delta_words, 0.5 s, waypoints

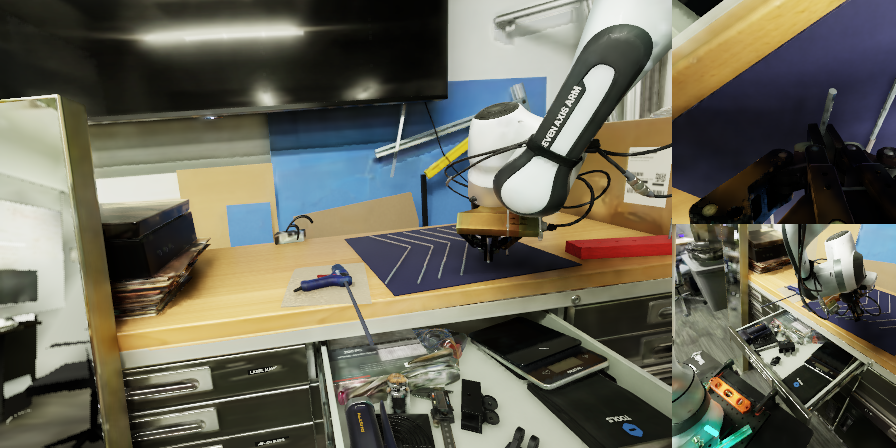R 331 265 713, 18 90 40, -91 -1 42, 4. Camera 298, -2 23 97, 100 7 0

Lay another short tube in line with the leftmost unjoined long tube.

R right 4 down 12 away 14 tipaway 1 tipright 1 close 3
